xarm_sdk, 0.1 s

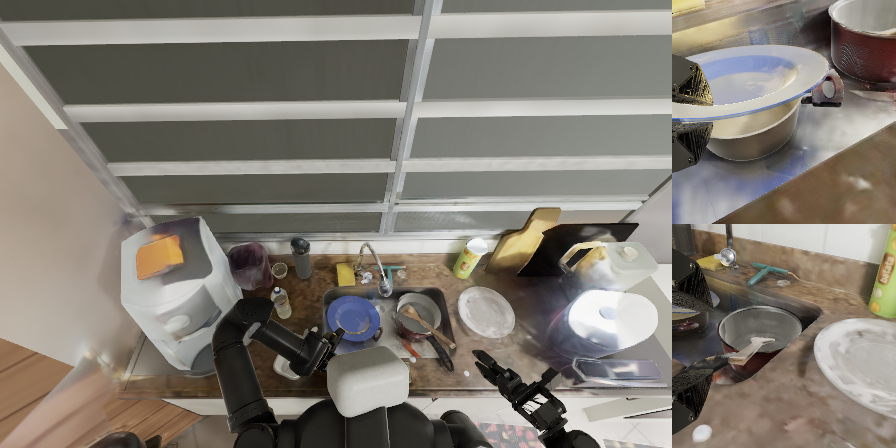R 270 -429 249, 74 35 -58, -47 -35 -81, 50. L 401 43 119, 58 -39 -72, -59 40 -70, 13. Camera -40 46 1378, 63 1 -77, 0 -100 -2
right.set_servo_cartesian([270.2, -428.7, 248.5, -125.3, -5.4, -60.7])
right.set_gripper_position(460)
left.set_servo_cartesian([401.3, 43.2, 119.2, -135.9, 0.3, -124.0])
left.set_gripper_position(120)

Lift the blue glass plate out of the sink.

right.set_servo_cartesian([270.2, -428.5, 248.6, -125.3, -5.4, -60.6])
right.set_gripper_position(458)
left.set_gripper_position(0)
